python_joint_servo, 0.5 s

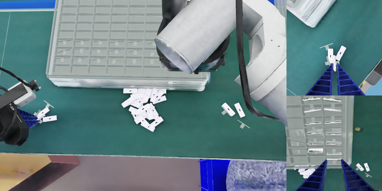R joints -50 -61 40 -106 -64 88 -41, 396 -252 96, 21 0 -98, -1 -100 -1, 35. L joints -42 64 -64 -128 45 63 63, 284 130 20, 23 -29 -93, -78 -63 0, 11. Camera 171 -204 715, 25 9 -97, 3 -100 -8
right.servo_j([-0.865, -1.063, 0.697, -1.856, -1.119, 1.536, -0.711])
right.gripper.move(0.035)
left.servo_j([-0.730, 1.118, -1.115, -2.242, 0.778, 1.092, 1.100])
left.gripper.move(0.011)

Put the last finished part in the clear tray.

right.servo_j([-0.881, -1.067, 0.693, -1.867, -1.127, 1.560, -0.701])
right.gripper.move(0.050)
left.gripper.move(0.000)
